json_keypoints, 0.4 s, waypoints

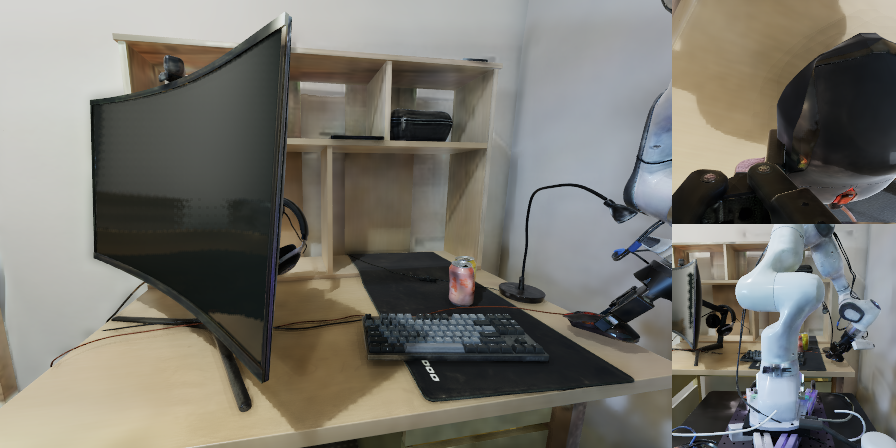R 464 -277 49, 38 40 -83, -55 82 14, 63. Camera 20 398 367, 97 -16 -18, -17 -99 1
{"arm": {"points": [417.4, -324.8, 149.2, 486.4, -310.6, 43.6, 440.8, -242.7, 55.3]}}

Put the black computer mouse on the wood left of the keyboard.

{"arm": {"points": [329.0, -230.5, 248.3, 373.8, -206.1, 137.7, 364.5, -167.2, 150.4]}}
